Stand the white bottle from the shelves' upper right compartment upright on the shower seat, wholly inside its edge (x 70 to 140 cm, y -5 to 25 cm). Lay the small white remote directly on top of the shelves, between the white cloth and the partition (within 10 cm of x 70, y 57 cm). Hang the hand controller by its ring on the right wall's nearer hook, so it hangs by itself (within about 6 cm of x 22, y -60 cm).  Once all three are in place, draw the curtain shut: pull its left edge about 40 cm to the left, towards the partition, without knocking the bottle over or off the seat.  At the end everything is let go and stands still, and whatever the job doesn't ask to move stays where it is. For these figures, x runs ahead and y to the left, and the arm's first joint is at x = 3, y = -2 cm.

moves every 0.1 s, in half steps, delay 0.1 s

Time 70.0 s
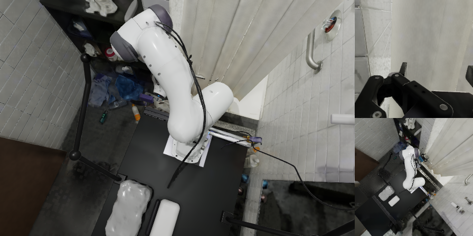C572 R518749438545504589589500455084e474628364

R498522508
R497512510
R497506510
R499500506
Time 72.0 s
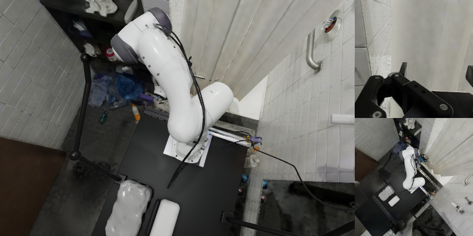C572 R518753439545505589589500455084e474631364

done
